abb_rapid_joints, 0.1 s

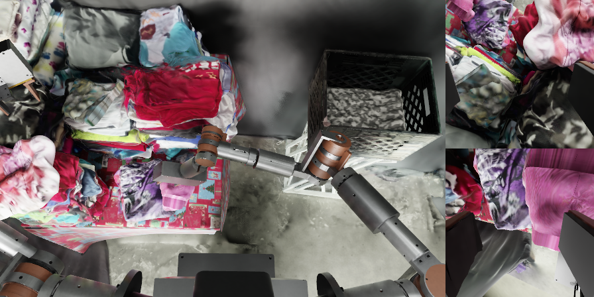R joints -19 107 23 -58 62 72 79, 337 200 230, 4 49 -87, 1 -87 -49, 52. L joints -61 41 51 -68 -136 113 128, 451 533 551, -22 -13 -97, -50 87 0, 71. Camera 54 13 1268, 36 1 -93, 1 -100 0
T_ROB_R: MoveAbsJ [-18.9,106.7,23.2,-57.5,62.4,71.7,78.7], vmax, fine, tool0;
T_ROB_R: g_MoveTo 52.0;
T_ROB_L: MoveAbsJ [-60.7,41.1,51.4,-67.9,-136.3,112.8,127.9], vmax, fine, tool0;
T_ROB_L: g_MoveTo 71.4;

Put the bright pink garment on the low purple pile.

T_ROB_R: MoveAbsJ [-15.5,103.6,24.8,-63.4,64.6,76.0,81.4], vmax, fine, tool0;
T_ROB_R: g_MoveTo 63.6;
T_ROB_L: g_MoveTo 72.0;
